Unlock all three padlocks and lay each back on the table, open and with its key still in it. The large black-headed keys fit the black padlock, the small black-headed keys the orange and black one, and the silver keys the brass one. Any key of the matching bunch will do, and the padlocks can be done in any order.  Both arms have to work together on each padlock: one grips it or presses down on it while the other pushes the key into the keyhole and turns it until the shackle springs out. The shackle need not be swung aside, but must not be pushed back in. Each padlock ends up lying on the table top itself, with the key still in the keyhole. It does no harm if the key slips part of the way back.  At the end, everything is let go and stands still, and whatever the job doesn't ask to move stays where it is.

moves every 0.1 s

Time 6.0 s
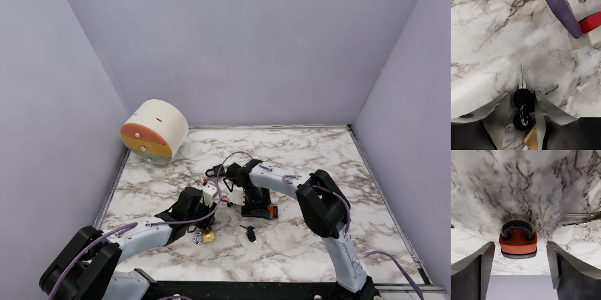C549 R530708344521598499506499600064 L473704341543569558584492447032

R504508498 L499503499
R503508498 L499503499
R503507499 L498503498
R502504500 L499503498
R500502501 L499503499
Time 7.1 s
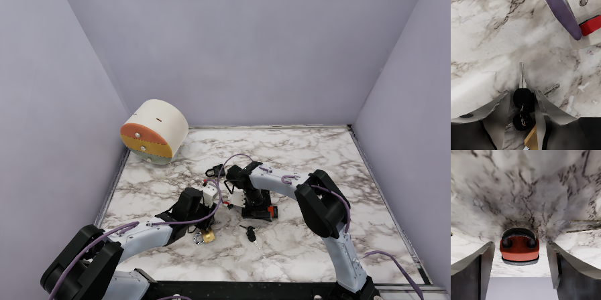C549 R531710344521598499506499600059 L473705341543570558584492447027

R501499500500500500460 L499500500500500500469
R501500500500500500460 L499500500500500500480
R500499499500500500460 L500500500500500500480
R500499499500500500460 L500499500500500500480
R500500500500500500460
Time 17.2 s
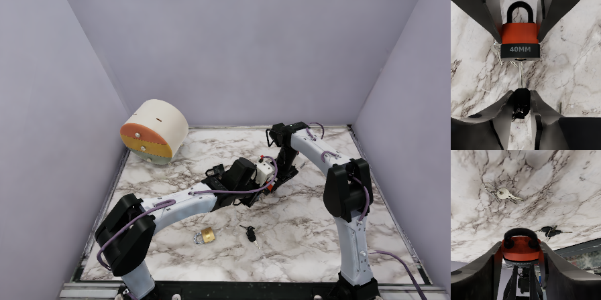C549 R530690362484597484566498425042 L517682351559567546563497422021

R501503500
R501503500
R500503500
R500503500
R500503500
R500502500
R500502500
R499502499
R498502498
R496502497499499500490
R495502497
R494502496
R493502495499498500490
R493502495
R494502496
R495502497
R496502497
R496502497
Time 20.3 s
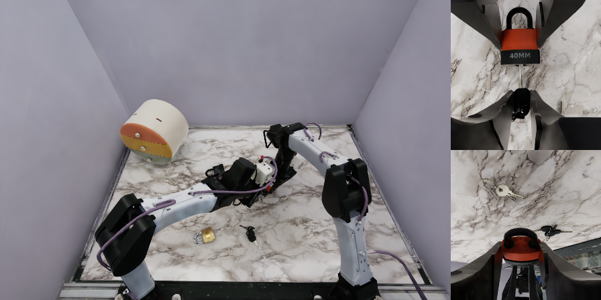C549 R529690361484597483567498426042 L516683351559567546563497423021

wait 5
R500500500
R499499499500500500490
R498499498499500501490
R496498496
R495497495498500502490
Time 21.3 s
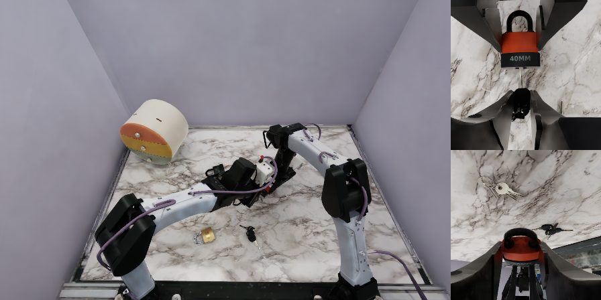C549 R528691360483597482567498426042 L516683351559567546563497423021

R493497493497500502490
R494497494
R494497494
R493496493
R492496492498500501490
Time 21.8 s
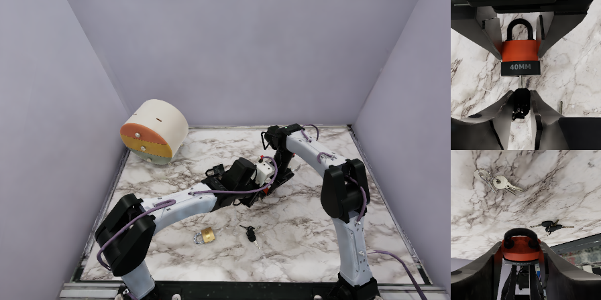C549 R526690359482596480567497426042 L516683351559567546563498423021

R492496491
R493495493
R492495492498499501490 L502499501
R492494492 L502498501
R493493493 L502498501
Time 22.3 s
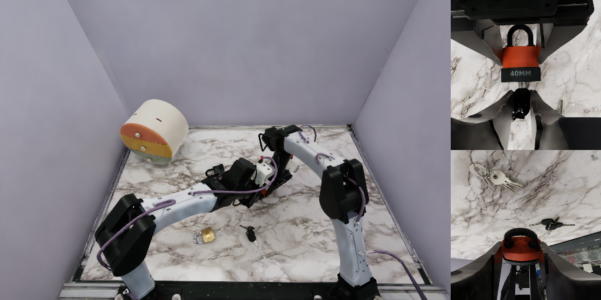C549 R524691357483596479567496426042 L516683351558568545563498423021

R494494494 L502498501
R496494495 L502498501
R496493495 L503497501
R496493495 L502497501
R496494495 L502498501
R496494495 L502498501
R496494496 L502498501
R496494496 L502498501
R496494496 L502498501
R500500500500500500490 L502498501
L502498502
L502498502
L502498502
L502498501506500504490
R499500500 L502498501511501508490
R498500499 L502498501516501512490
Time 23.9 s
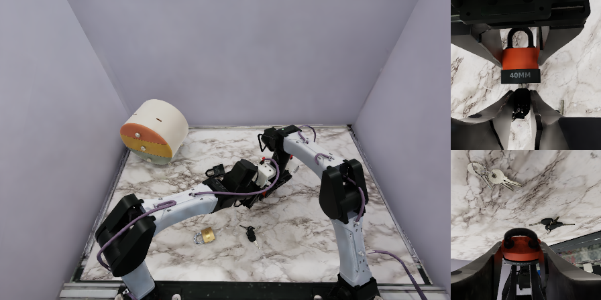C549 R524691357484596478567495426042 L516683351556568548563503422021

R498500499 L502498501519502514490
R497500500 L501498502520502515490
R496500500 L501498503520502515490
R496499500 L501498503520502515490
R497500501 L501498504520502515490
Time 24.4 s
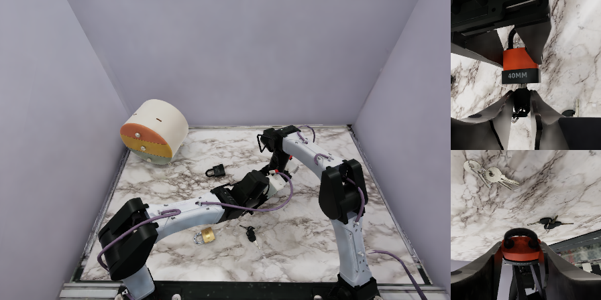C549 R524691356484596478567494426042 L516683349545566560557530423021

R498500502 L502498505520502515490
R499500503 L503498506521502515490
R500500503 L504498506521502515490
R500500504 L505499506522502515490
R500500504 L505498507516501510490
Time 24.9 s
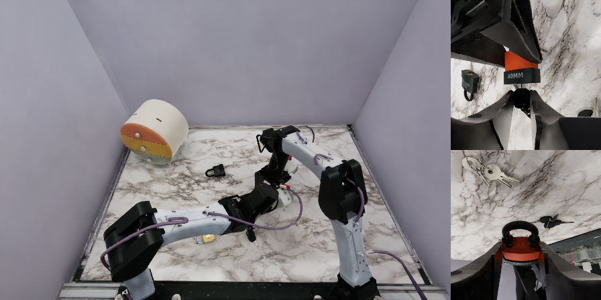C549 R523691355484596477567494426042 L516682348537560571545555430021

R500500504 L504498507511500506490
R500500503 L504498507507499502490
R501500502 L505498506505499500490
L506498505504499500490
L506497505504499499490
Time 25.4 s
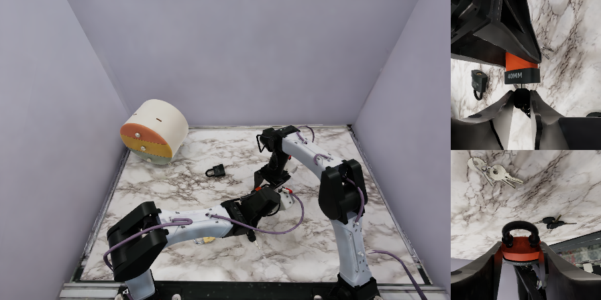C549 R523691357483596479567496426042 L516682349534557575543561433021

R502500500 L506497504503500499490
R502500498 L506497503
R501500497 L505497501
R501500497 L504497501
R500499497 L504496501
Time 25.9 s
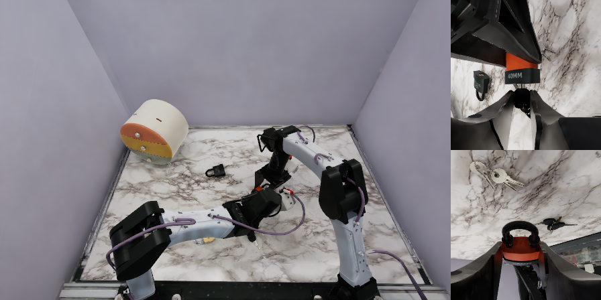C549 R523691357483596479567496426042 L517683350533556576542563435021

R500499497 L504496501
R500499497 L504496501
R500499497 L504496501500500498516
R500499497 L504496501500500498516
R500499497 L504496501500500498515
R502499499 L498502499
R502499499 L498502498
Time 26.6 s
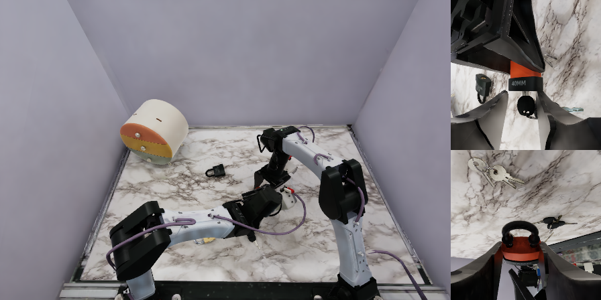C549 R523691357482596478567496426042 L518681350535554577544563436036

R502499499 L499502498
R502499499 L498502498
R502499499 L492495489498500501506
R502499500 L486489480499500501506
L479487472496501500510
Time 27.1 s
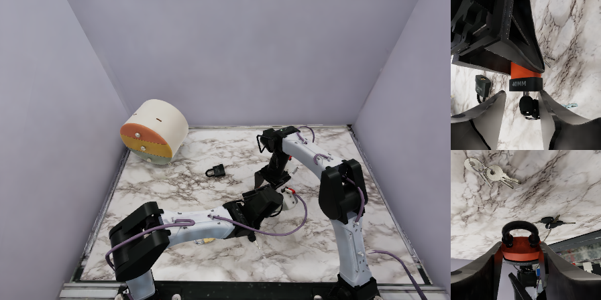C549 R523691356483596477567495426042 L519681350536554576544562435042

R501499502 L470486467494502499506
R517498504 L459498469489502500509
R533497505503502500490 L453514471486502503506
R534497505504501500490 L459526477486502506500
R541497509505501500490 L458532479485502506506
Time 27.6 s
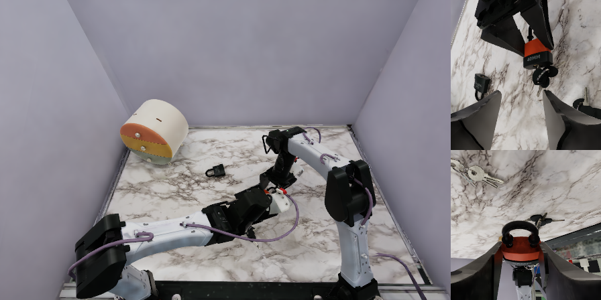C549 R529689353483595476566493425042 L515670341548551571547553430053

R542499511507500500490 L456533480485502505506
R535504509505499500490 L459531482487502505500
R538504507505499499490 L459528481487503503506
R542504509506499499490 L460528480486504501505
R537505508506499498490 L462529482487503503500
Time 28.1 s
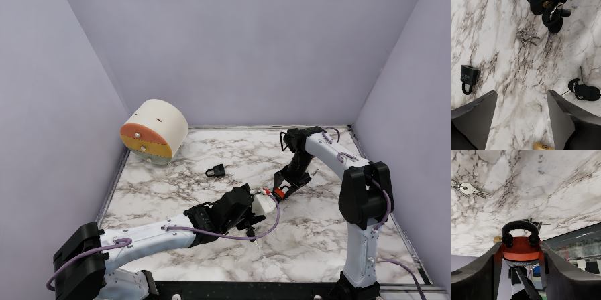C549 R539688352480595478566496425042 L507673338553555564546545424063

R541510510506499498490 L462528481487503501506
R542517512507498497490 L463528479486504500506
R533518511506498497490 L465530480487503502500
R528529513505498497490 L464529480487504500506
R523538517506498497490 L465529477487505499506
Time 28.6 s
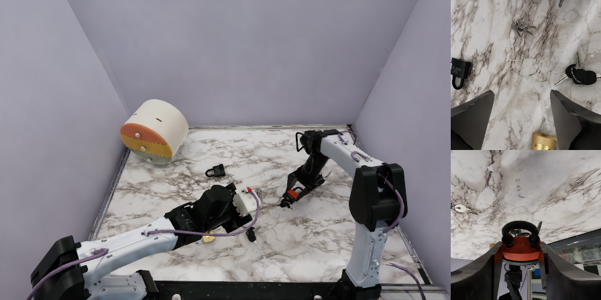C549 R552691353480596480564498424042 L498674336560556557546534418072

R518536516506498497490 L467532478487505501500
R518543517505499497490 L467529478488505499500
R518549519505499497490 L469529476488507498500
R517546518503500497490 L470531477488506500500
R517542516502500496490 L469529477489506498500
